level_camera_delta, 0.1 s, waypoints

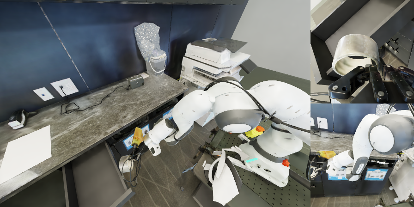R -159 680 198, -70 64 -31, -4 40 92, 12. Camera 637, 0 70 71, 100 0 0

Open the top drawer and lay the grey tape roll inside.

R480465500453566479488
